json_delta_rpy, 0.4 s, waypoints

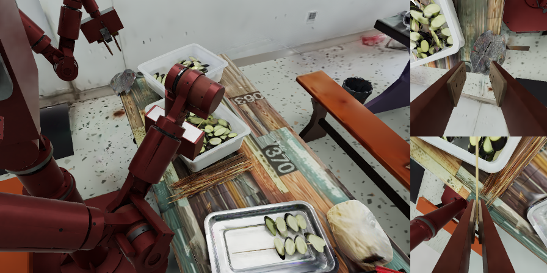R 328 -141 153, -5 20 -98, 59 -78 -19, 2. L 289 463 173, 25 -9 -96, -97 -3 -25, 28. Camera 207 -660 751, 27 65 -71, 92 -39 -1

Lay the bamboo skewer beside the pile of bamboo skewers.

{"right": {"position": {"x": 18.4, "y": -29.5, "z": -13.2}, "rotation": {"roll": 0.6, "pitch": 8.6, "yaw": -29.3}, "grip": 0.00}, "left": {"position": {"x": 0.1, "y": 0.0, "z": 0.0}, "rotation": {"roll": 0.0, "pitch": 0.1, "yaw": 0.0}, "grip": 0.38}}
